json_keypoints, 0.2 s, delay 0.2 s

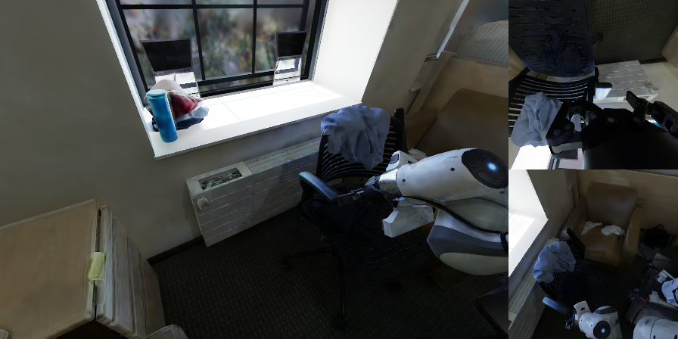R 481 492 4, 56 9 -83, -16 99 0, 88. Camera 117 871 488, 74 -15 -65, -18 -98 1
{"arm": {"points": [414.1, 481.3, 102.8, 489.4, 438.7, 3.7, 472.6, 545.4, 3.9]}}

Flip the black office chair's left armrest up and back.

{"arm": {"points": [443.1, 491.3, 61.3, 518.9, 446.9, -36.8, 503.9, 554.2, -37.1]}}
